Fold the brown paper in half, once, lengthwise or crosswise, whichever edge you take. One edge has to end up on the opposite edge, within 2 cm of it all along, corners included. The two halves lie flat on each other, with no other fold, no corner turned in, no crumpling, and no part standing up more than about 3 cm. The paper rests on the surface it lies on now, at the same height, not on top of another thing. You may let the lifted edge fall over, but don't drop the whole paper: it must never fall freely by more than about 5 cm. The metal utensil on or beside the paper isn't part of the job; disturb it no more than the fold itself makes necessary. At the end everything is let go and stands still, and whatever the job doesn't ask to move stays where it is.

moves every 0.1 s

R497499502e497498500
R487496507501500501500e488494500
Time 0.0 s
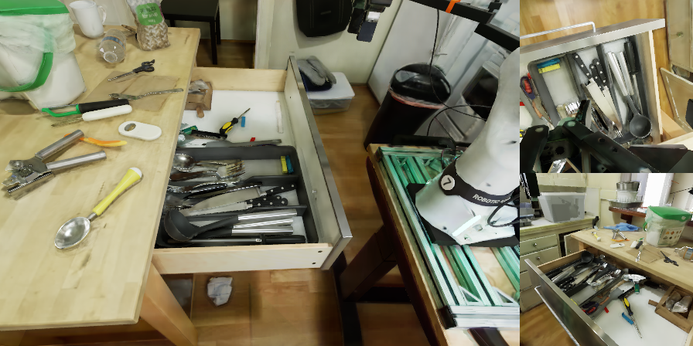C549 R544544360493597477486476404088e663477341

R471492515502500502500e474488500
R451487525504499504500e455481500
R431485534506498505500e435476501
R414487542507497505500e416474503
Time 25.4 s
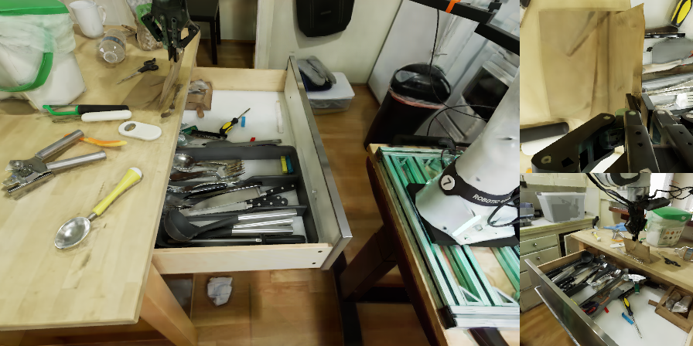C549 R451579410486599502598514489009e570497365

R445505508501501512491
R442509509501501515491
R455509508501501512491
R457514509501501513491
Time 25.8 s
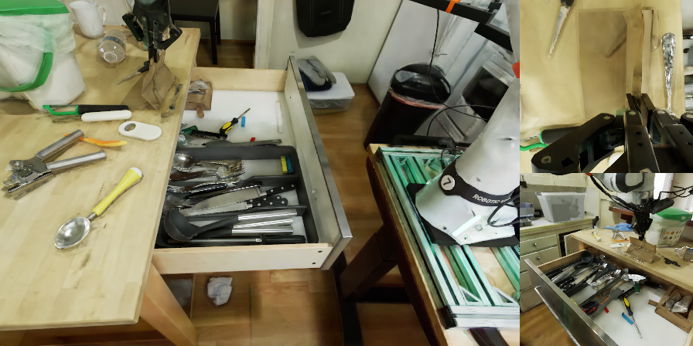C549 R438581412476597503596524489009e565504366

R456517508501501515491
R464513507501500513491
R466519506501500513491
R469521505501500513491
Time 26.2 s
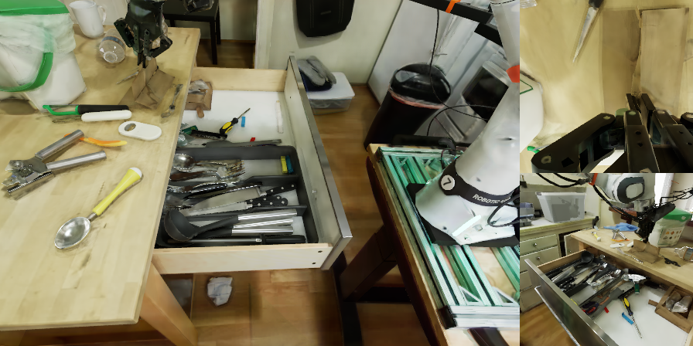C549 R429587414466594505593535489009e562509367

R473519505500500512491
R477520504500500510491
R482518504500500509491
R484516503499500507491
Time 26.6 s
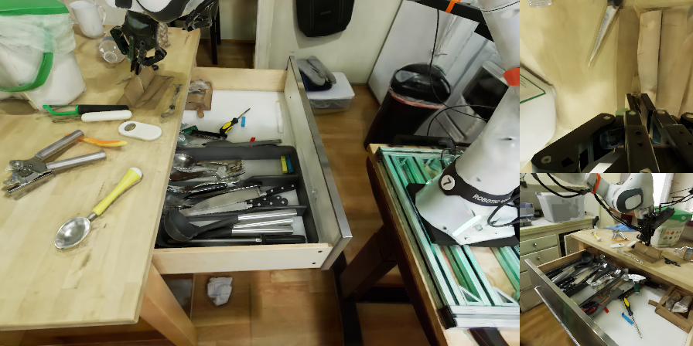C549 R423591414458591506590542490009e560513368

R489517503499500505491
R492517503499500504491
R494518503498500503491
R495518502498500503491
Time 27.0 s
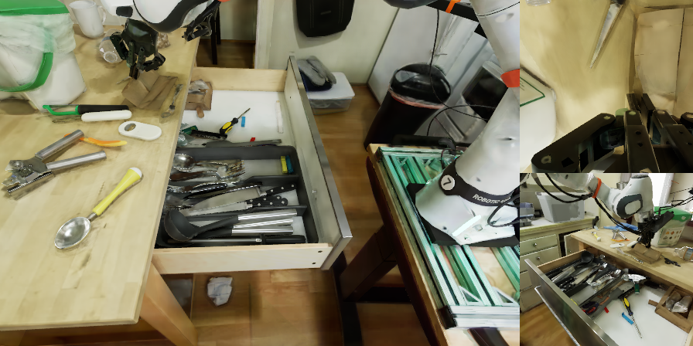C549 R422595414457590506589544490009e559516368

R493514503499500504491
R492511503499500504491
R492507503499500504491
R492504503499500504491
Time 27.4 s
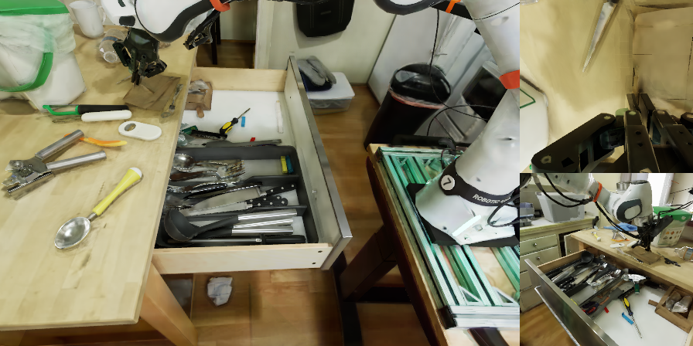C549 R422599415457590506589544490009e558518369

R493501502499500504491
R493499502499500504491
R493499502499500504492
R494499502499500504492
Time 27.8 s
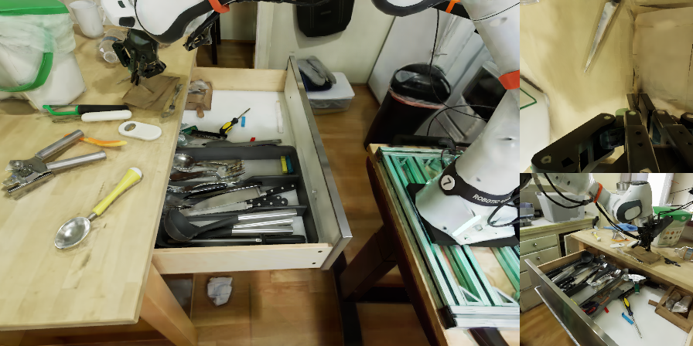C549 R421599415456589506589545490009e558518369

R495500502499500503491
R497500502
hold
hold
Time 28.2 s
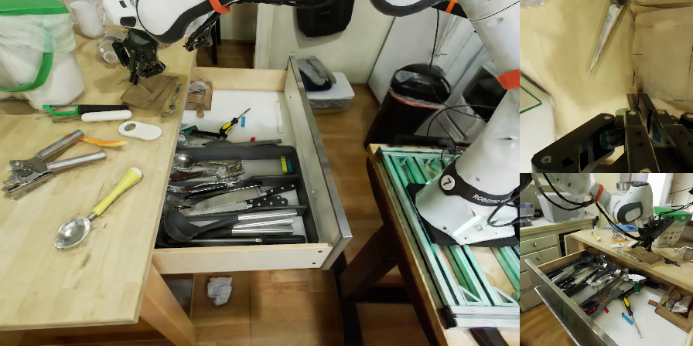C549 R420599416454588505588547489009e558519370

hold
hold
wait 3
R501500500500500500514
R501500500500500500514
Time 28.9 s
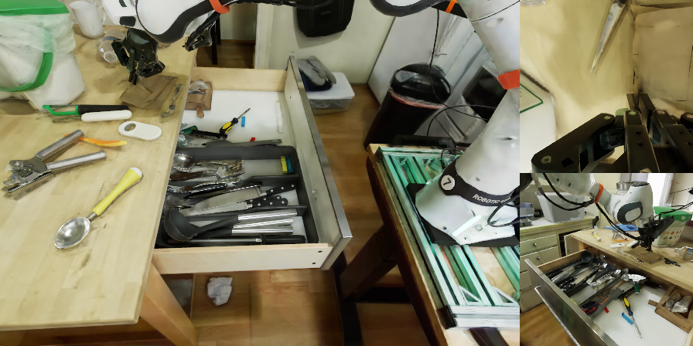C549 R419599415453588505588547489016e558519370

R501500500500500500513
R501500500500500500506
hold
hold
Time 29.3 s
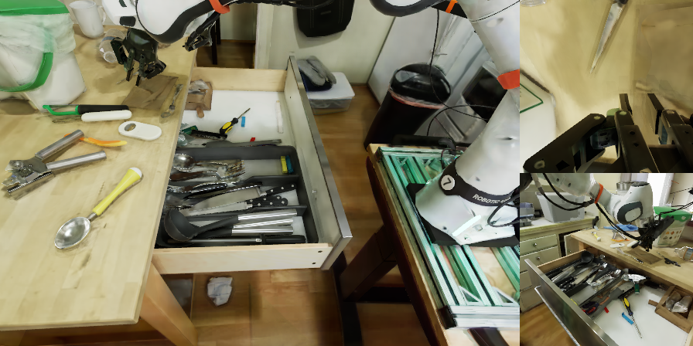C549 R419599415453588505588547489022e558519370

hold
hold
hold
hold
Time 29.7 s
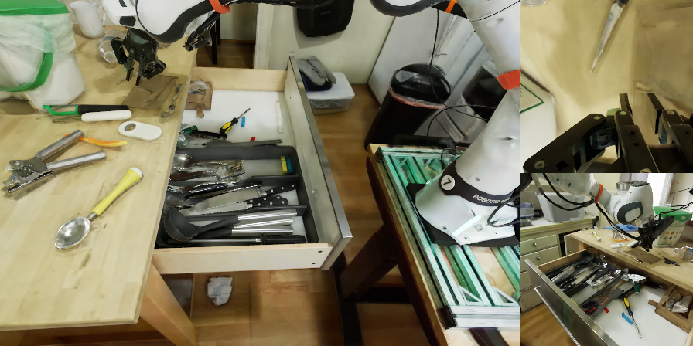C549 R419599415453588505588547489022e558519370

hold
R505490499
R509478499
R518467498500500496500
R528458496499500493500
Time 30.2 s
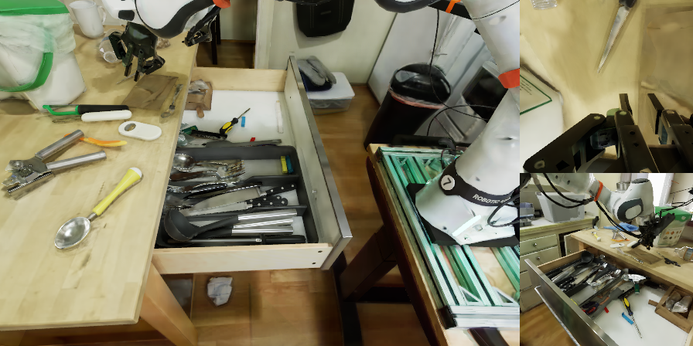C549 R420595416453588506587548490022e559517370

R543453493498500485500
R555450492498500479500
R547463494499501482500
R534477498500502488500
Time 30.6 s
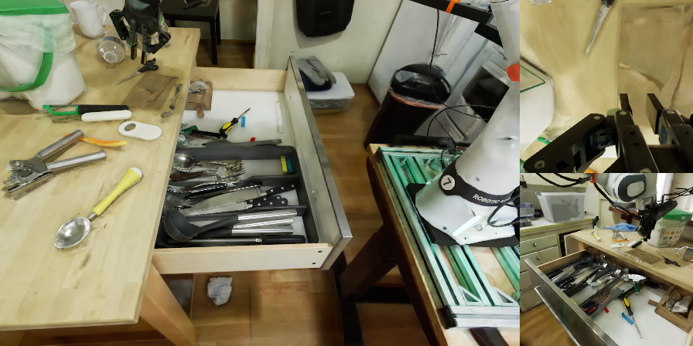C549 R429581413464593502593536491022e563509368

R522492500501503493500
R516503501501503494500
R514505501501503495500
R512502502501503496500
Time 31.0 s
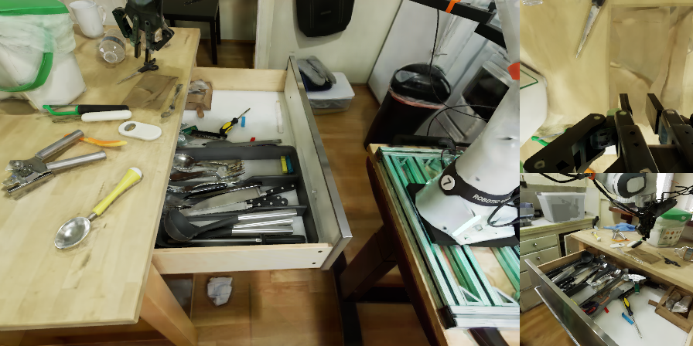C549 R432581414467594502594533490022e564507368

R509498501501502497500
R507496500
R504495498
R502497498
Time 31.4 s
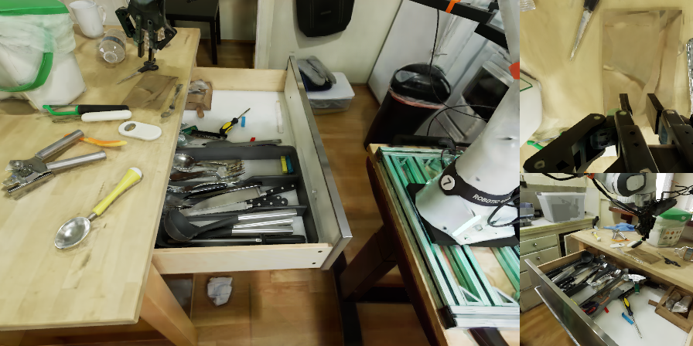C549 R434581414469595503594531489022e565506367

hold
hold
R499502501
R499501501
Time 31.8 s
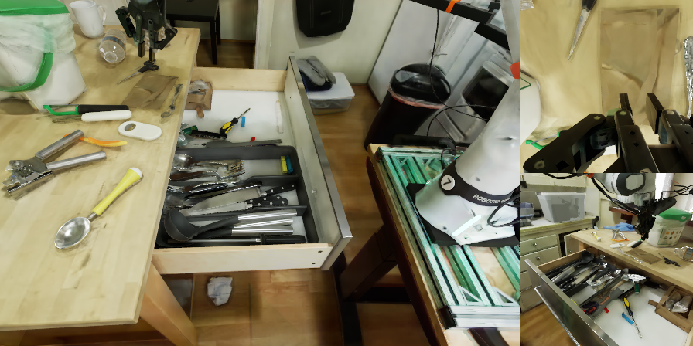C549 R434581413470595503595530489022e565505367

R498500501
R498500501
R498500501
R498500501
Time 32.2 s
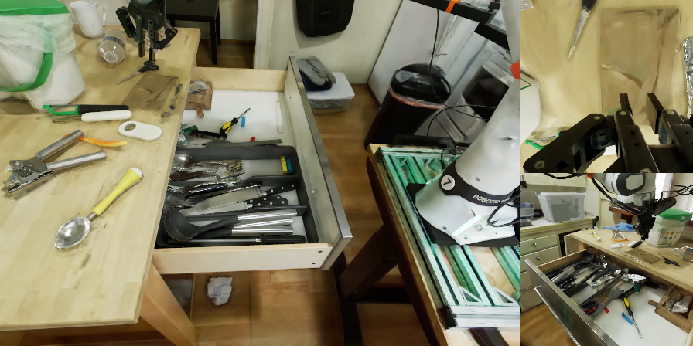C549 R434581413470595504595530489022e565505367

R498500501
R498500501
R498500501
R498500501
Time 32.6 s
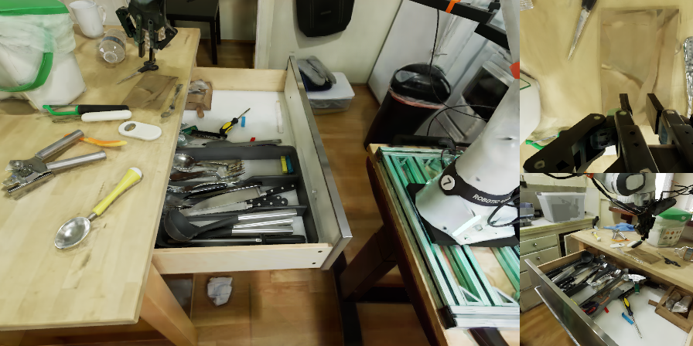C549 R434581413470595504595530489022e565505367

R498500501
R498500501
R498500501
R498500501
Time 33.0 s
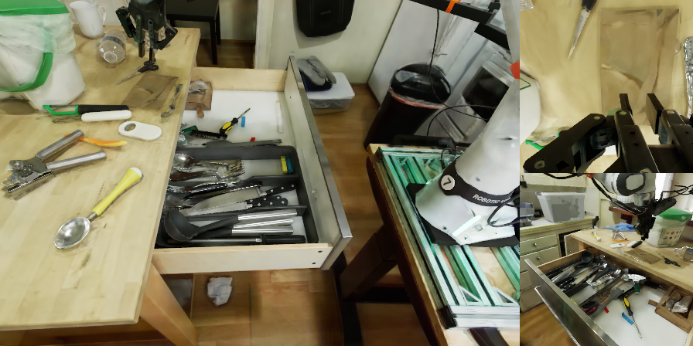C549 R434581413470595504595530489022e565505367

R498500501
R498500501
R498500501
R498500501
R498500500
R498501500
R498501500
R498501500
done
